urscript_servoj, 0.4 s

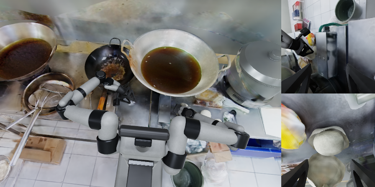R joints -36 83 -70 -129 -73 0 -51, 356 -272 73, 41 -19 -89, 43 90 1, 62. L joints -45 62 -47 -104 -26 -77 -35, 318 90 240, -30 -69 -66, 6 68 -73, 52. Camera -177 2 1185, 51 3 -86, 9 -100 1
servoj([-0.6231, 1.4530, -1.2145, -2.2521, -1.2792, 0.0061, -0.8878]) # right
rq_move(79) # right
servoj([-0.7870, 1.0758, -0.8150, -1.8210, -0.4539, -1.3419, -0.6153]) # left
rq_move(108) # left

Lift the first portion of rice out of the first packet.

servoj([-0.5985, 1.4106, -1.2108, -2.2080, -1.3042, 0.0148, -0.8897]) # right
rq_move(76) # right
servoj([-0.8034, 1.0115, -0.8565, -1.7779, -0.4359, -1.3526, -0.6461]) # left
rq_move(107) # left
